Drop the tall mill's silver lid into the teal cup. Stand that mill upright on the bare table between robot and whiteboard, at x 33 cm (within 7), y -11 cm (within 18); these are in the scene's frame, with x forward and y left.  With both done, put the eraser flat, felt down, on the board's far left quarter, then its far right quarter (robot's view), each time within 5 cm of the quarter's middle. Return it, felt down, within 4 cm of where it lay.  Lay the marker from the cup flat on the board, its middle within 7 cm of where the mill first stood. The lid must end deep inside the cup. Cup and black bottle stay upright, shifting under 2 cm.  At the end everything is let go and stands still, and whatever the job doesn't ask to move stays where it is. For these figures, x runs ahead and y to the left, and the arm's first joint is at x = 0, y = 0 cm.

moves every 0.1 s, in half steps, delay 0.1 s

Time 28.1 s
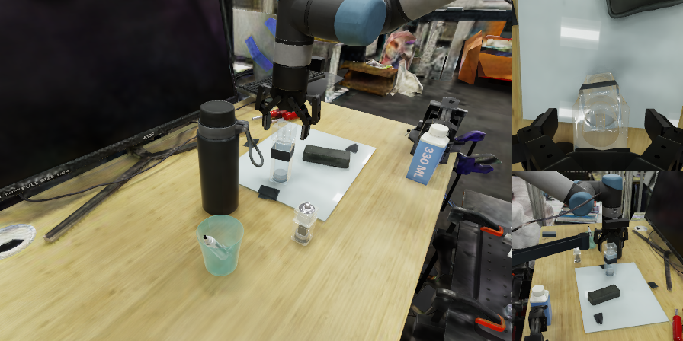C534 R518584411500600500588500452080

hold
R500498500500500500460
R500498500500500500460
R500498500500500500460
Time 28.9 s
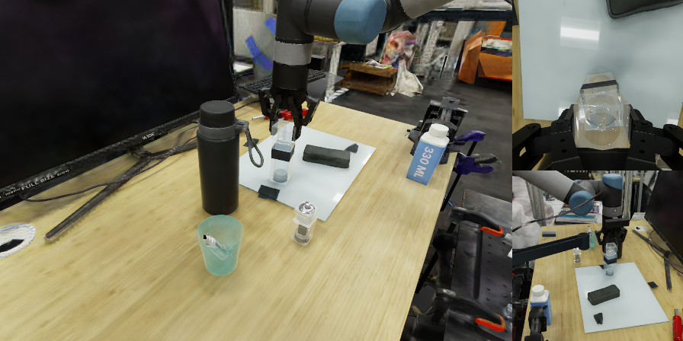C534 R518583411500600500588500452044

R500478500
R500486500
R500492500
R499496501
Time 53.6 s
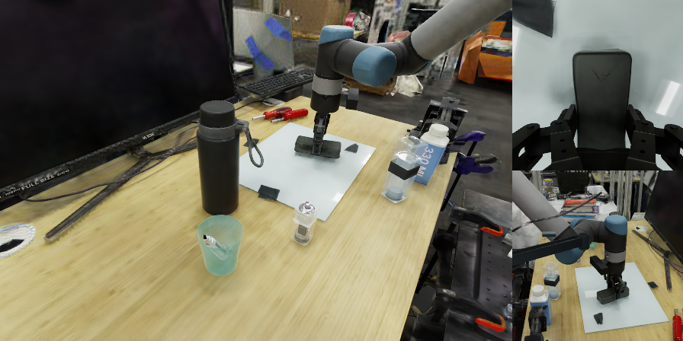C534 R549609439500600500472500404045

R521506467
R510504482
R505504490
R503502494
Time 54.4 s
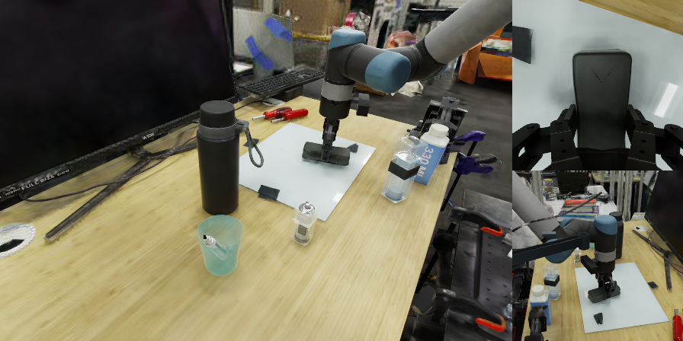C534 R551609434500600500472500404045

R500502500
R500504500
R500506500
R500508500
R500510500
R500512500
R500512500
R500512500
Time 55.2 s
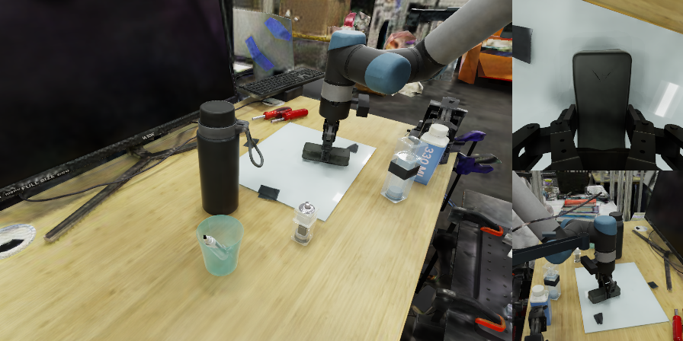C534 R551610435500600500472500404045

R501510499
R501508499
R500506497
R501506499
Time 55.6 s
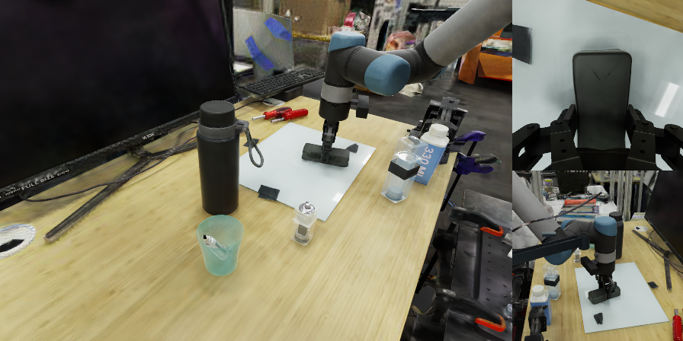C534 R551611434500600500472500404045

R501504499
hold
hold
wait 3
R500500500500500500523
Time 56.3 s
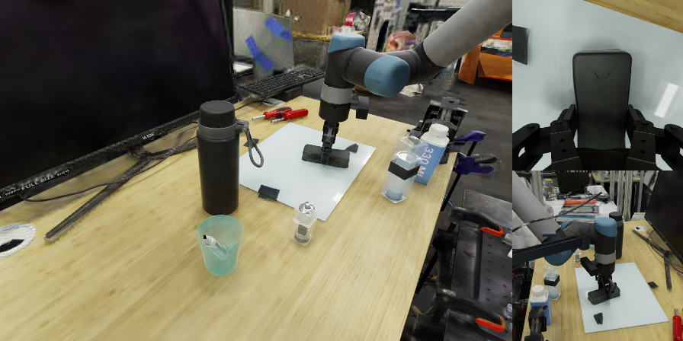C534 R551611434501600500472500404045

R500500500500500500523
R500486500500500500523
R500474500500500500523
R500464500500500500520
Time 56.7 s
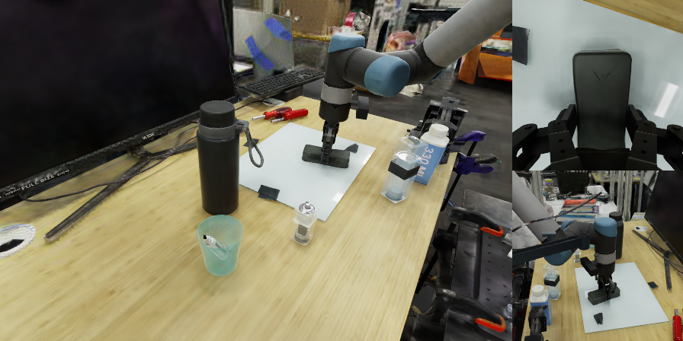C534 R551610434501600499472500404065

R499454501501500501505
R497448503
R497454503
R496464504
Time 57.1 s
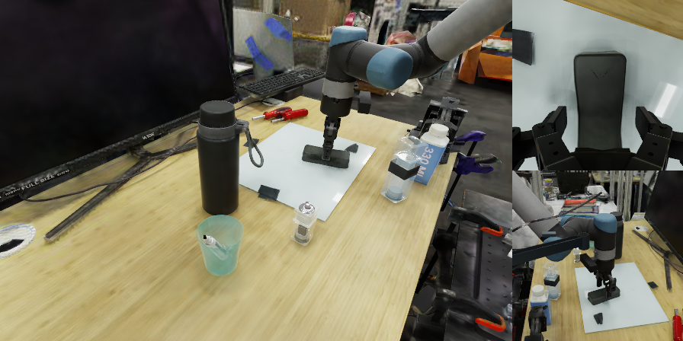C534 R552606434501600499472500404068

R497474506
R497482506
R497488506
R496490504
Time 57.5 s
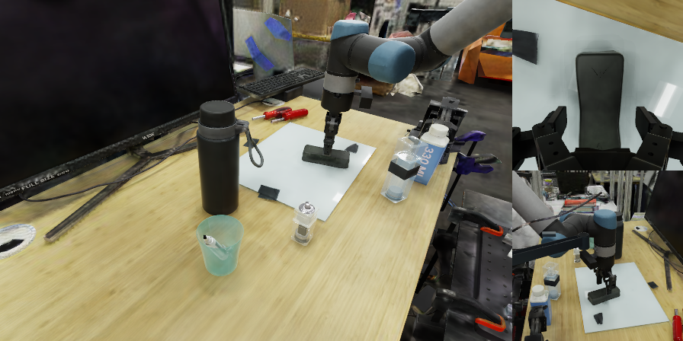C534 R552604434501600499472500404068

R496492504
R497492503
R497494503
R499496501
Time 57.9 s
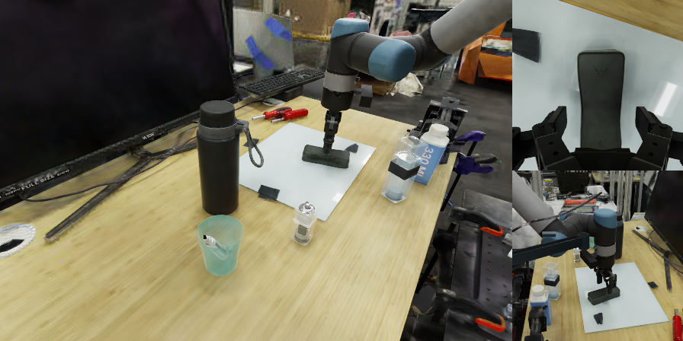C534 R551603434500600500472500404068

hold
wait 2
R486494483499492501500
R452476438496472507500
R408448373492444515500
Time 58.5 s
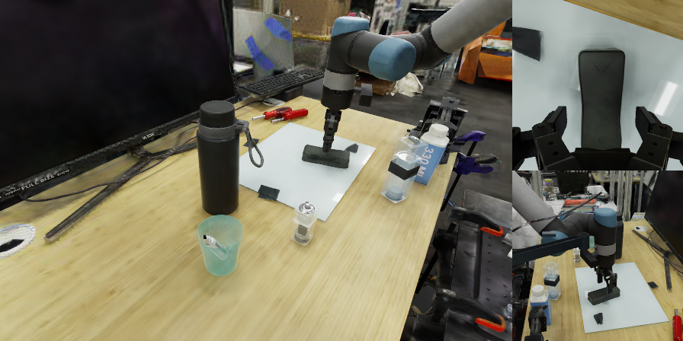C534 R550602433500600500474500404068

R368418295491414525500
R386430317491424522500
R377414264491406528500
R414436320492430521500
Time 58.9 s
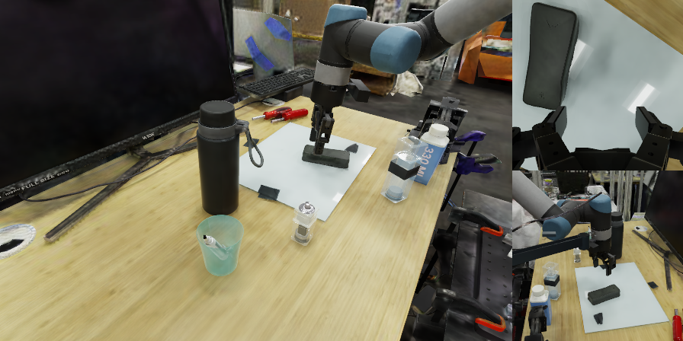C534 R536593413491599495505496400068

R412422275491416525500
R420416248491408528500
R440432293492424524500
R451436293492426524500
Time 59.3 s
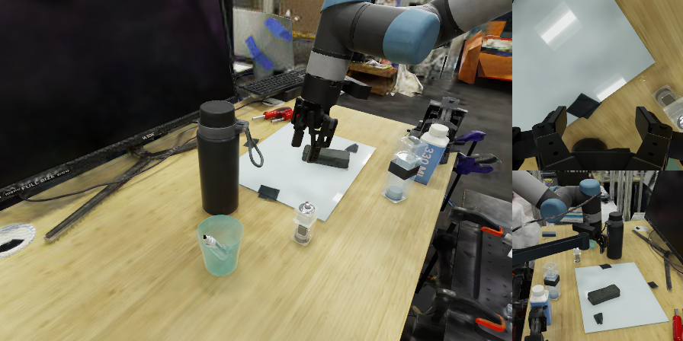C534 R525583386483598487539495408068

R470450334494442520500
R481466381495458513500
R491480423497474508500
R497492456497486503500
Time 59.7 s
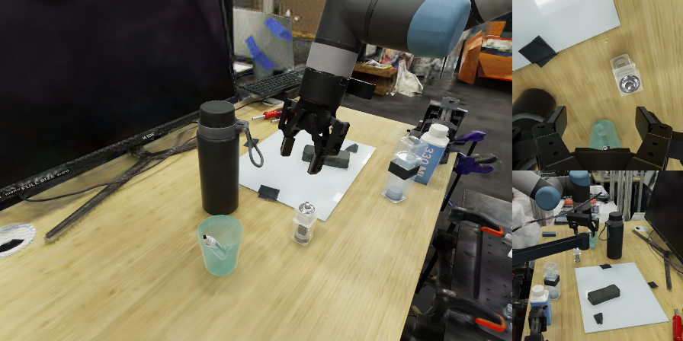C534 R521577369479596481559497420068

R501498477499492501500
R502502487
R502504493
R503504494
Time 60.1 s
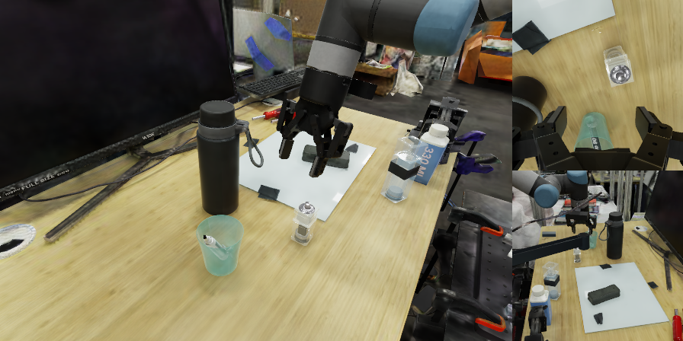C534 R521577366479596480562497421068

R503504497
hold
hold
hold
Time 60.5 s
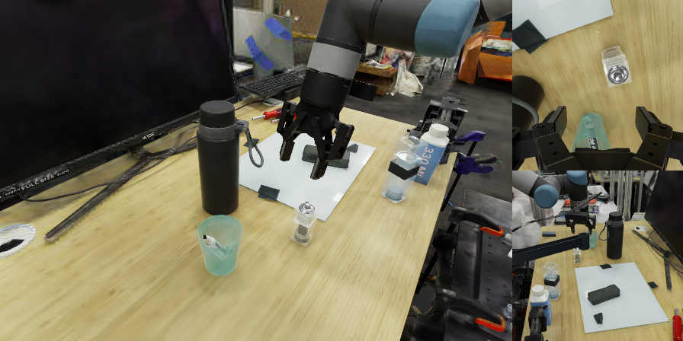C534 R521577365480596479562496422068

hold
R455502482498488504500
R360512423495456515500
R271528353492426527500
R291528362491432525500
R301534349491432525500
